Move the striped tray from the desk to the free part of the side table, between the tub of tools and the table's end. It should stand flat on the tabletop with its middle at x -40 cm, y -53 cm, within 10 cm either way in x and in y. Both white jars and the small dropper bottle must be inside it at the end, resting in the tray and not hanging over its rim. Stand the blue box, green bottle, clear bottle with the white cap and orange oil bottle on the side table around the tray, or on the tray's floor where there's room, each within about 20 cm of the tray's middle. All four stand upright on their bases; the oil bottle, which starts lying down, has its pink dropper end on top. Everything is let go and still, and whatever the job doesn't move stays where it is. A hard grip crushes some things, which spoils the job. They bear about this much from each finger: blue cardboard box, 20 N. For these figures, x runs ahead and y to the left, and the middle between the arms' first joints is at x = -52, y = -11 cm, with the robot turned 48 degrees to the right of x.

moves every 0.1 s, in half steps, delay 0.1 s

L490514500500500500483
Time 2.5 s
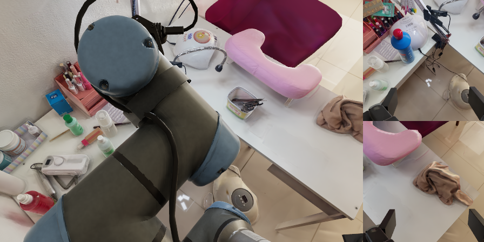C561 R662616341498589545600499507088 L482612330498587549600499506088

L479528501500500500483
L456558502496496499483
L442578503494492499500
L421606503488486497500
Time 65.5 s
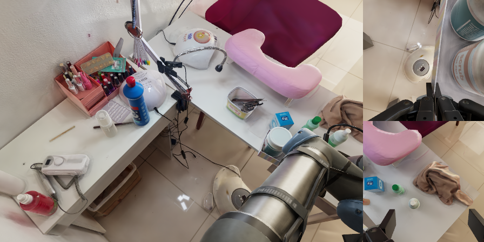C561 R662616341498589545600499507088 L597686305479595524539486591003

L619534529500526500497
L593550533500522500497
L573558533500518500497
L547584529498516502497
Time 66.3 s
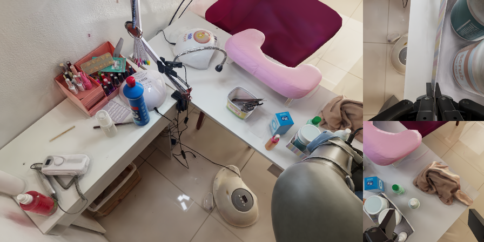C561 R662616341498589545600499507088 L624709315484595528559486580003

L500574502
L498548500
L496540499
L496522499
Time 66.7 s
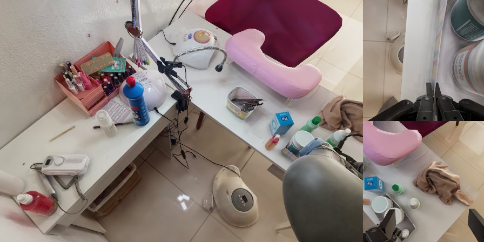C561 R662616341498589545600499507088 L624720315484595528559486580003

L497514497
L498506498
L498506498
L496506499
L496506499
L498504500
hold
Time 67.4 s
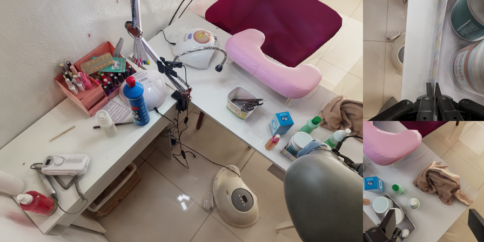C561 R662616341498589545600499507088 L624722315484595528559487580003

hold
hold
hold
L498500500500500500515
L500500500500500500515
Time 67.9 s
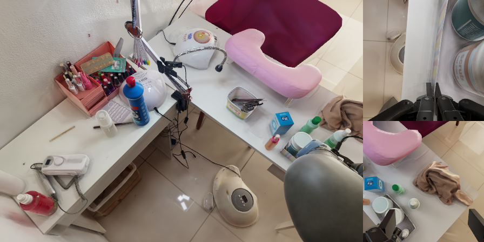C561 R662616341498589545600499507088 L624723315484595527559487580003

L503484495500500500515
L507466489502500498505
L513426478
L517396471
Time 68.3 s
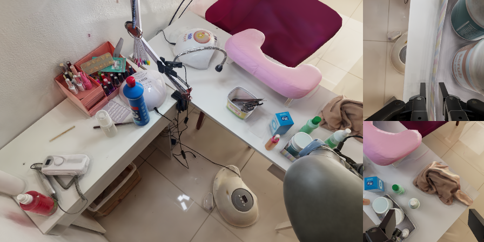C561 R662616341498589545600499507088 L624719314484595527558487580018

L520378466
L522378466
L518404473
L513430480
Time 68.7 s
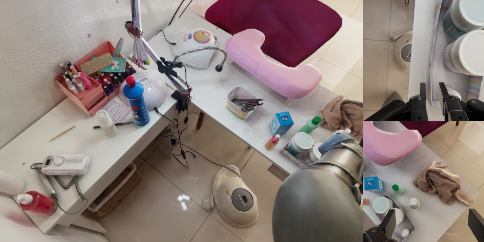C561 R662616341498589545600499507088 L627699308484595528558486580018

L506468491
L505484495
L502496498
hold
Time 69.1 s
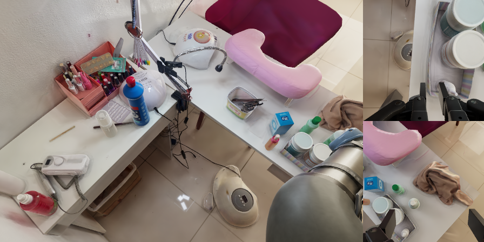C561 R662616341498589545600499507088 L628693306484595528558486580018

hold
hold
hold
hold
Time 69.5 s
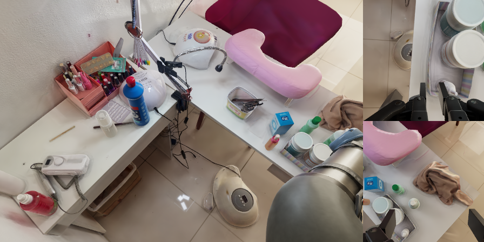C561 R662616341498589545600499507088 L628693306484595528558486580018

hold
hold
hold
hold
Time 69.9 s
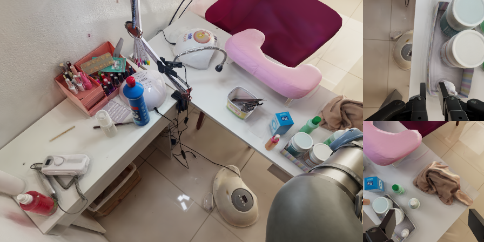C561 R662616341498589545600499507088 L629693306484595528558486580018

hold
hold
hold
hold
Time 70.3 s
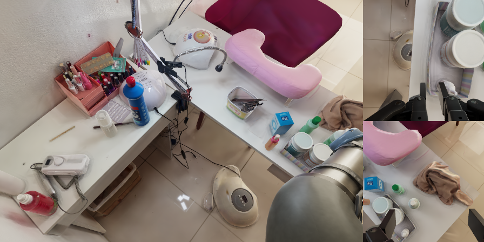C561 R662616341498589545600499507088 L629693306484595528558486580018

done
